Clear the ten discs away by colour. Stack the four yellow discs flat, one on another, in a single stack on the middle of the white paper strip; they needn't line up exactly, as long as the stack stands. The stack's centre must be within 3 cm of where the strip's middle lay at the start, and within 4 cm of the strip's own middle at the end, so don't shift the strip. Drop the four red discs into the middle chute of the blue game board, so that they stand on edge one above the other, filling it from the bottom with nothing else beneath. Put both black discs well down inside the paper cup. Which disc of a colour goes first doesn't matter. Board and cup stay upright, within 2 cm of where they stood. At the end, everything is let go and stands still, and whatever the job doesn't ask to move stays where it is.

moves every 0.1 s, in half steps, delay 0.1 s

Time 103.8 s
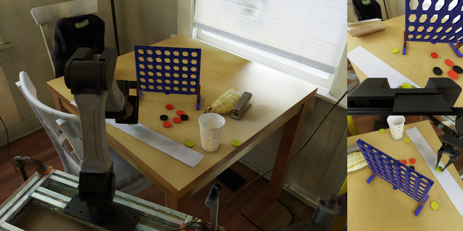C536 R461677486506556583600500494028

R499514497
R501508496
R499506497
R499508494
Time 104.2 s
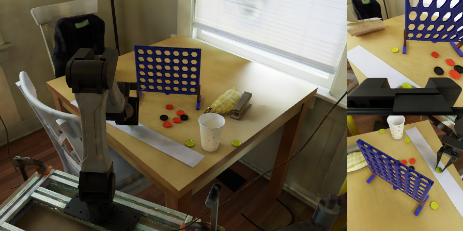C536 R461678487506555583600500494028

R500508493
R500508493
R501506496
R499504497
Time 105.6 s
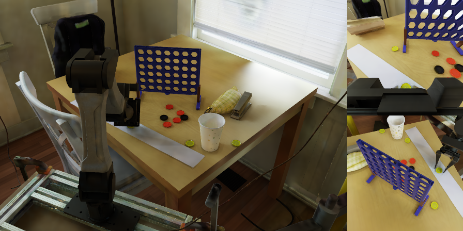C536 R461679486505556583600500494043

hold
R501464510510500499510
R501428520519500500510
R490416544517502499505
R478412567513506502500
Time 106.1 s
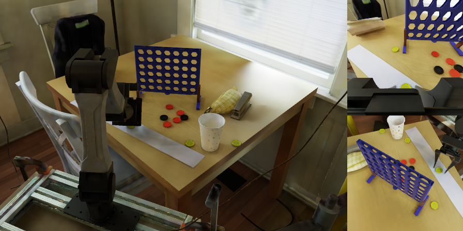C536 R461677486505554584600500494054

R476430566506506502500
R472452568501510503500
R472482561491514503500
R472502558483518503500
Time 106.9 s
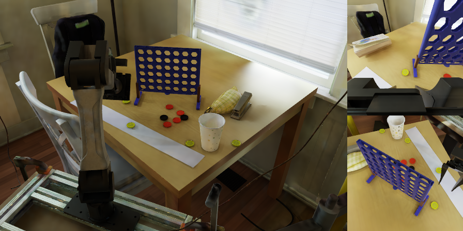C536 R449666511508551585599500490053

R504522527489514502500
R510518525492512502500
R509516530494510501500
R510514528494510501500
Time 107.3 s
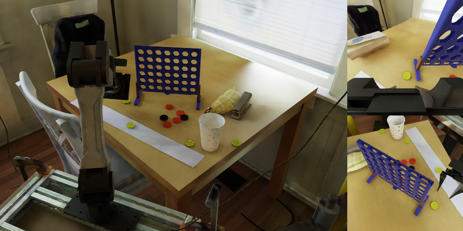C536 R448670516512555583599500486053

R509510523496508502500
R510504521497508501500
R509502520497508501500
R509502520497508501500
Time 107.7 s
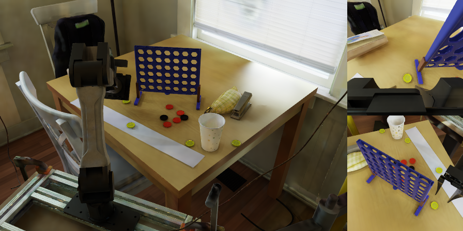C536 R448673520513556582599500485053

R509504520499508502500
R509504515498506503500
R508502510498506503500
R506498509499506502500
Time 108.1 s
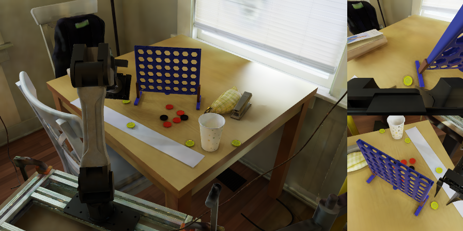C536 R448675522513557581599500484053

R507494507
R507494507
R507494507
R507494507
R506494506
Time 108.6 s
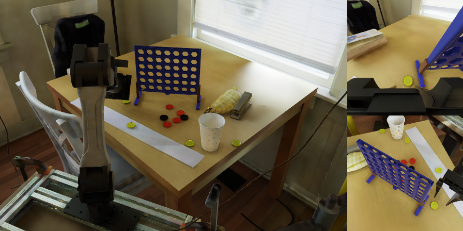C536 R448674522513557581599500484053

R506498502
R506502499
R505504496
R504504498
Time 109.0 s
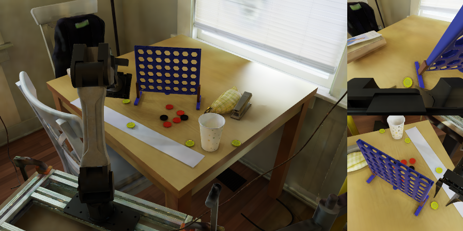C536 R449674523515557581598500482053

hold
hold
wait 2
R506508513
R512516522498500499500
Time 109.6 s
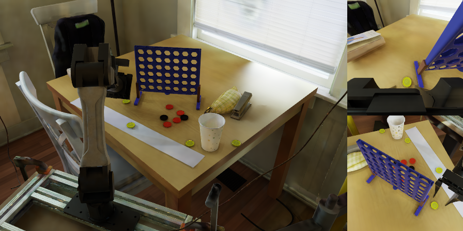C536 R449674523515557581598500481053

R515518529
R515516524
R507508514
R502506508
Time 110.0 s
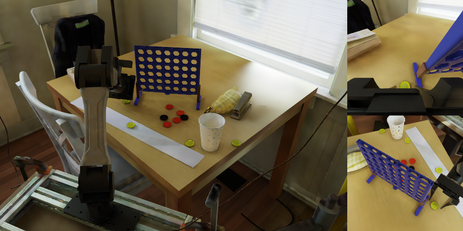C536 R453678527517558580598500479053

R497506505
R494506506
R494508506
R494506506
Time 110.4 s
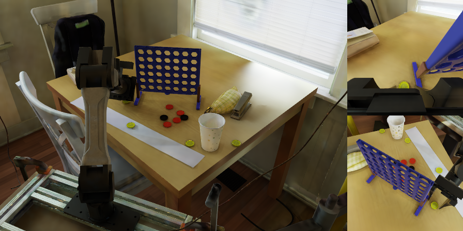C536 R453680527517558579598500479053

R495504508
R495504508
R495506508
R495506508
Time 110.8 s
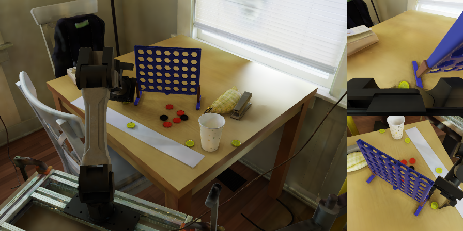C536 R453681527517559579598500479053

R494506506
R495506504
R495506504
R495506504
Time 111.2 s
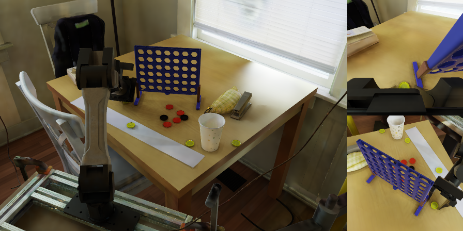C536 R453681527517558580598500479053

R495506504
R496506502
R497506501
R498506499
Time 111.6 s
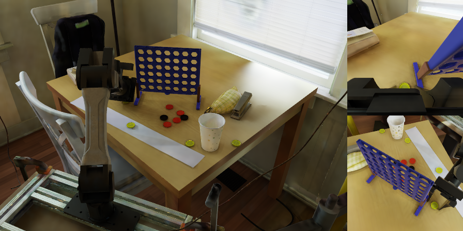C536 R452681528517557581598500480053

R499506497
R499506497
R499506497
R498506496497500501460
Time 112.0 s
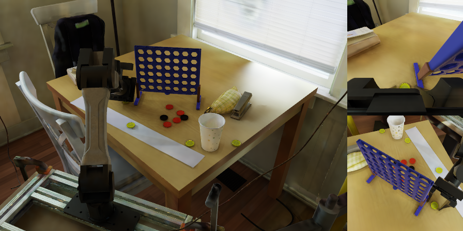C536 R452681528516557581598500481053

R498506496497502501460
R502506494496502499473
R503506492496502499485
R503506492496502499485
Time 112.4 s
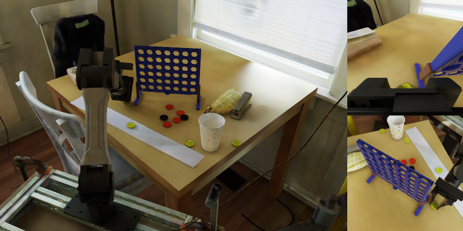C536 R452681528514556581598501482028

R503506492496502499485
R502460501506502499490
R501414510514502500490
R502380497514502500490
R505348482512500500490
R502354489516498501490
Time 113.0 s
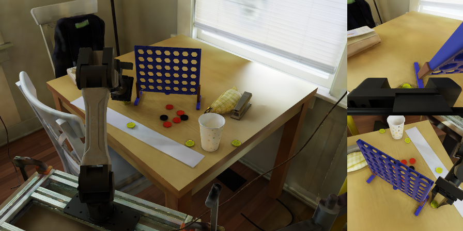C536 R452679527515558580598500481028

R505370474518496502490
R508406451516494501490
R513434422507494500490
R510438444510494499490
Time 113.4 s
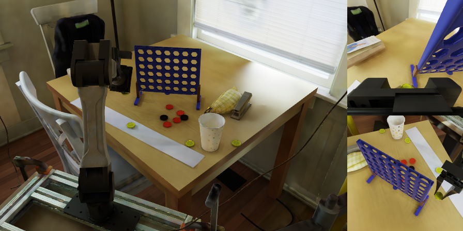C536 R453667520515558580598500482028

R506428454516492501490
R505424453521490501490
R507428435521490501490
R505428460521490501490
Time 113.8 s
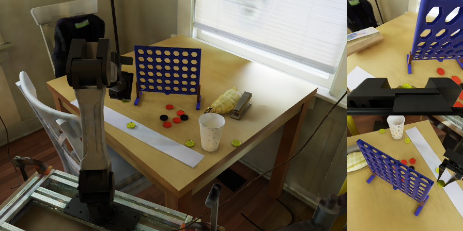C536 R455667506514562577599499484028

R506430466523490501490
R506434461525490502490
R508446441521490501490
R506446458521490501490
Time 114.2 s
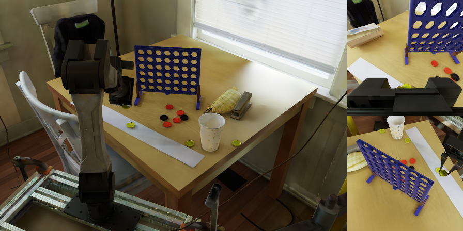C536 R458666492512563576599499486028

R505448467523490501490
R504454462524488499490
R506462451523488501490
R505460463522490500490
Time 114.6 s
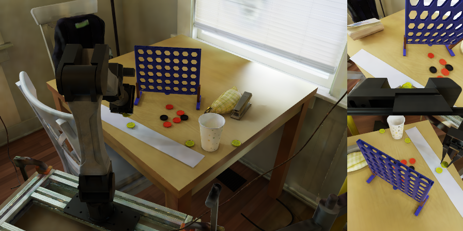C536 R459668481509564576599499489028

R503466485524492499490
R499470502526492500490
R498476506524492499490
R500474507524492499490
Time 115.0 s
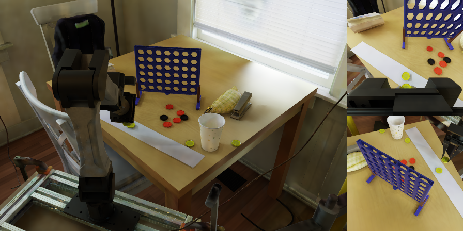C536 R460671474508565576600499491028

R500468514524492499490
R499466516524494499490
R499466516524494499490
R499468516523494501490
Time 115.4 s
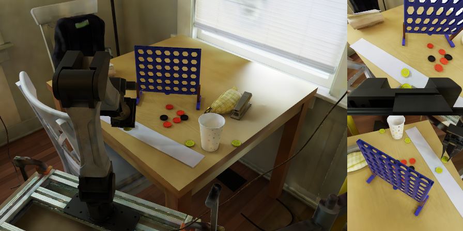C536 R460673473507564576600499492028

R498472513522494500490
R499472516522494500490
R498468518522496500490
R499466521522496500490
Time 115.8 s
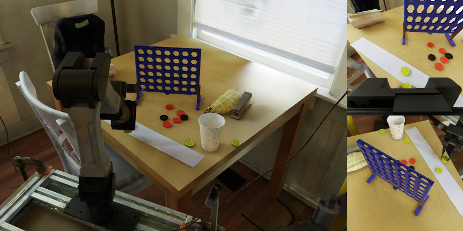C536 R461675471506564577600500493028

R497464522520496499490
R499464521519496500490
R499466521517496499490
R499466521517496499490
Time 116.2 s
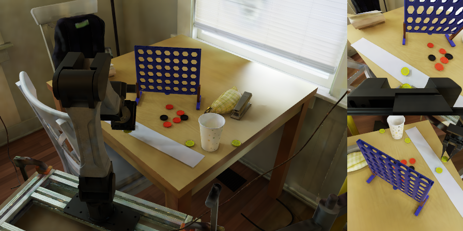C536 R461674472506563578600500493028

R498468518517496499490
R500470514514498500490
R500476512510498499490
R500484507507500500490
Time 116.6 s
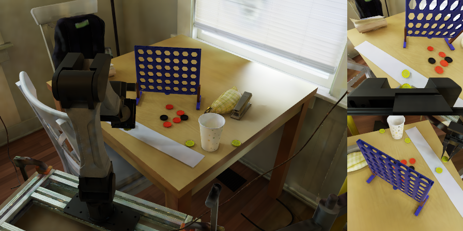C536 R460672473505558581600500494028

R499492504
hold
hold
hold
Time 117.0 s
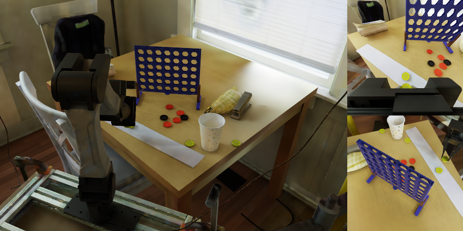C536 R460670474505556583600500494028

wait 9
R502510523
R504516541
R504520555
R505518558
R504510553
R504504548
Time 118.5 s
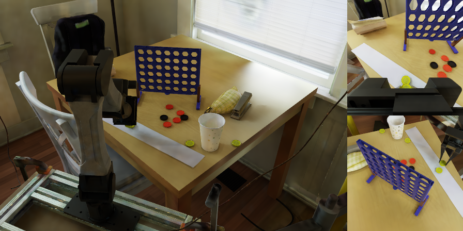C536 R461674480504559581600500494028

R504508538
R502512530
R502518523
R503512521
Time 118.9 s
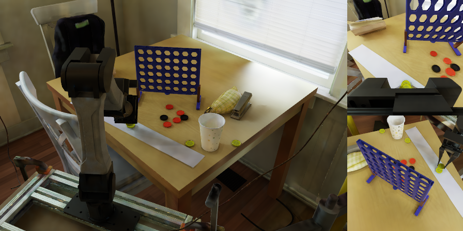C536 R461675483504558581600500494028

R503510521
R503512521
R503512521
R502510518
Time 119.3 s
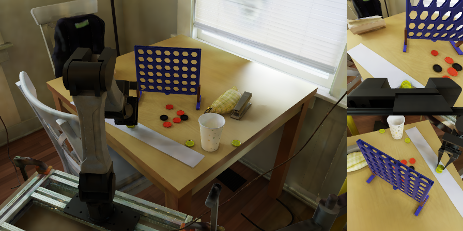C536 R461677484504558581600500494028

R503504517
R503502517
R502502516
R501502513
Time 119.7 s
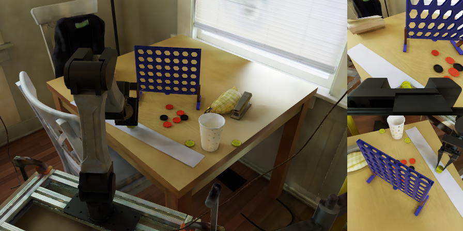C536 R461678484505558582600500494028

R501498510
R502500504
hold
hold
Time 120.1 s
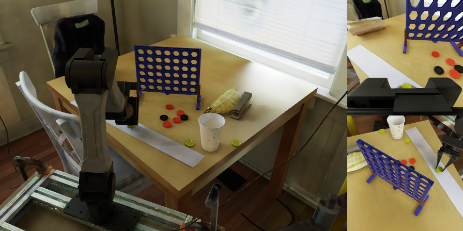C536 R461678486505556583600500494028

hold
hold
R500502500497500501517
R500502500497500501517
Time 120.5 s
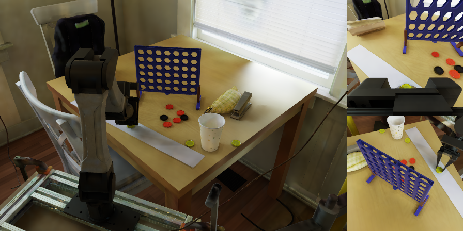C536 R461678486505556583600500494028

R500502500497500501514
R499504494
R500506493
R500506493
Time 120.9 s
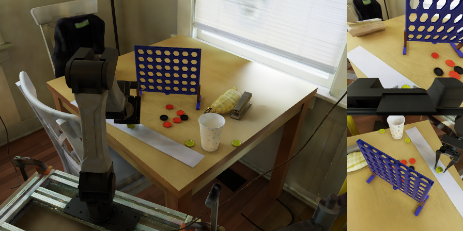C536 R461678487505556583600500494043

R499504494
R498466506510500499510
R499428516520500499510
R522416500520510499505
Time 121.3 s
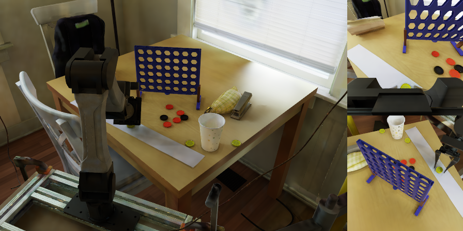C536 R461678486505557582600500494051

R543410482517520499500
R557430463510526499500
R564462442502534501500
R566486428494536501500
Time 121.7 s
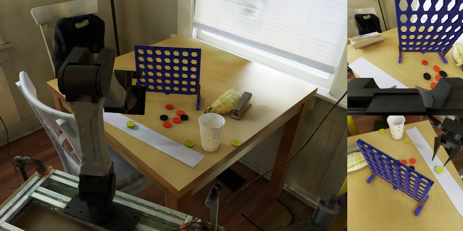C536 R467664486512547587599500487053

R567492422493538503500
R549494443494528501500
R551492447499530502500
R554498442499532502500
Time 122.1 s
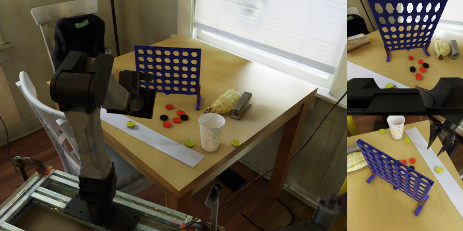C536 R477661477525549583596500471053

R564500432499536502500
R571504427499540502500
R572506430500540500500
R569512431500538500500
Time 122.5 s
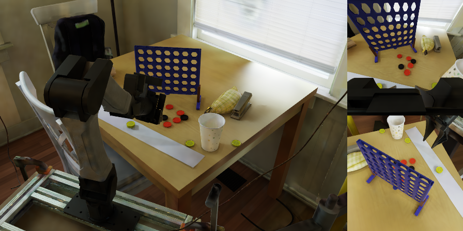C536 R489661468541550576588500453053

R570520433500538500500
R570524441503538499500
R568524451504536498500
R552516467507526497500
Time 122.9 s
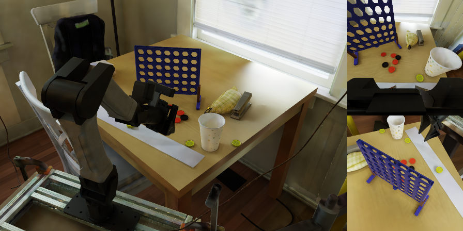C536 R499665458553552567579499438053

R544520483507522497500
R537520495507518497500
R535522501507516497500
R532514502507514497500
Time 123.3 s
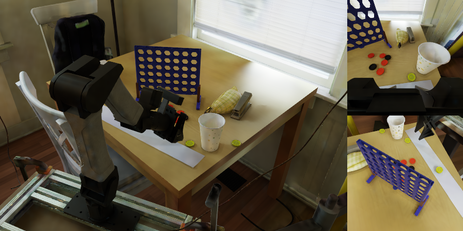C536 R505670455559553560572499431053

R532502506510512495500
R529494510510510495500
R526492512512510493500
R526490512510510495500
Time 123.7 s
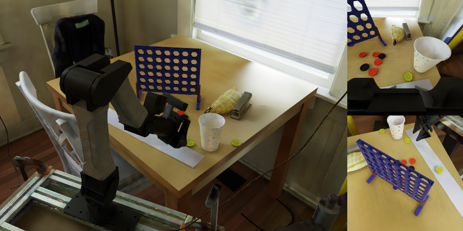C536 R509674454561554557569499427053

R525490514510510495500
R527490513510510495500
R523488513510508495500
R517486511509506494500
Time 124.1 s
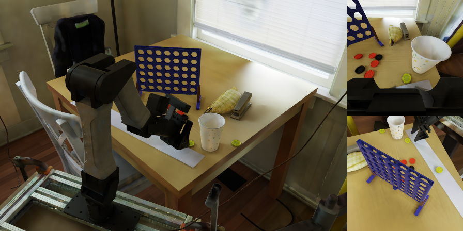C536 R511676454563554555566499425053

R512482510509504494500
R511482512509504494500
R510482511509504494500
R510484511508504495500
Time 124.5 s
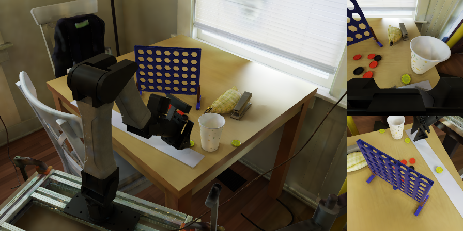C536 R512676454564553555566499425053

R506486509507502497500
R503490507
R501496503
hold
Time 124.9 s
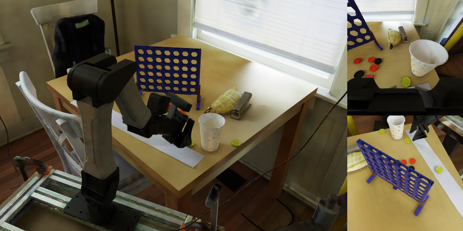C536 R513674455566550556565500424053

hold
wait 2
R510508507
R520516513
R527518517500500500500
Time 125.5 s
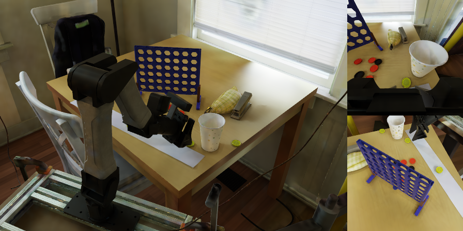C536 R513674456566550556565500424053

R523514515
R516510513
R511508512
R508510510
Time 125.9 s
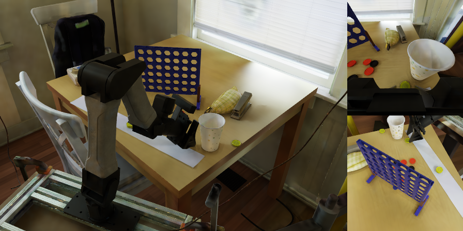C536 R517677458567550555563501423053

R505512508
R503510507
R504510505
R502510504
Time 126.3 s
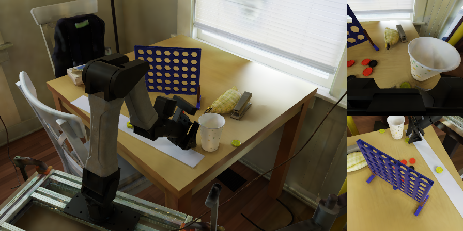C536 R517679458567550555563501423053

R502514504
R501512503
R501508503
R500504500
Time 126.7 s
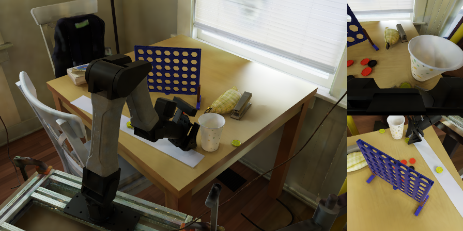C536 R518680459567550555563501423053

R500506500
R500506500
R498506499
R498506499
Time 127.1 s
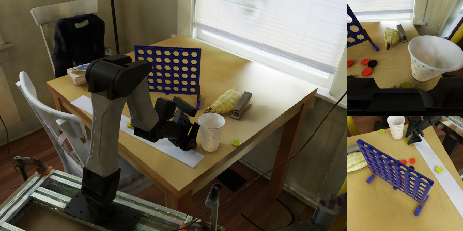C536 R518680459567550556564502423053

R498504499
R499504497
R499504497
R499504497
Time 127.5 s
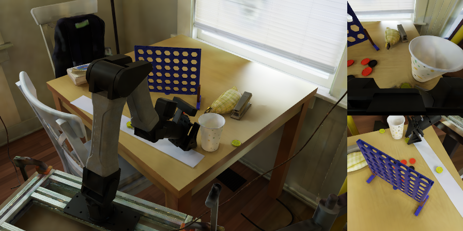C536 R518680459566549556564501423053

R499504497
R499504497
R499504497
R499504497
R499504497
hold
R499504497
R498504499
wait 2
R498504499
hold
R498502499500500500460
R498502499500500500460
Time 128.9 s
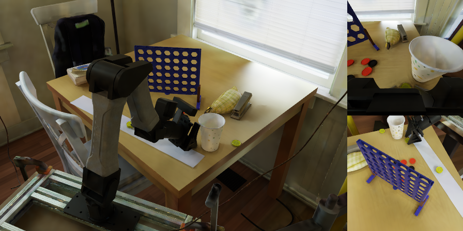C536 R518680459566549556564501423046

R497504498499500502473
R497504498499500502485
R497504498499500502485
R497502498499500502486
